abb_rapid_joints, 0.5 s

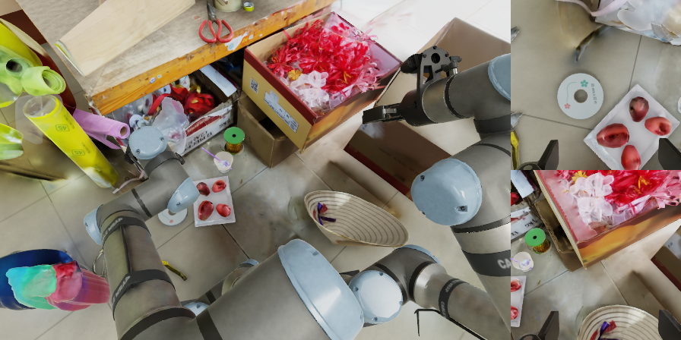R joints -72 -53 -111 -77 83 16, 376 -277 621, 50 2 -86, 0 -100 -3, 88. L joints -62 -82 -132 -45 89 -18, 432 292 316, 19 7 -98, 71 -70 8, 88. Camera 18 125 1096, 47 -14 -87, -17 -98 7
T_ROB_R: MoveAbsJ [-72.4,-53.0,-111.0,-76.6,82.6,15.6], vmax, fine, tool0;
T_ROB_R: g_MoveTo 87.6;
T_ROB_L: MoveAbsJ [-61.9,-81.6,-132.3,-44.7,88.8,-18.3], vmax, fine, tool0;
T_ROB_L: g_MoveTo 87.6;

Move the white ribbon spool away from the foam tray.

T_ROB_L: MoveAbsJ [-64.6,-114.7,-129.1,-25.6,90.2,-47.8], vmax, fine, tool0;
